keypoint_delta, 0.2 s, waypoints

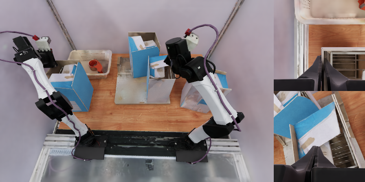R 157 526 506, 12 41 90, 90 35 -28, 0. L -491 639 568, 2 70 72, 100 -2 -1, 3. Camera 952, -2 86 51, 100 2 0

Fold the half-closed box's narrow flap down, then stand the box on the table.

R500499501499501499499501499 L497492506495491506504490507
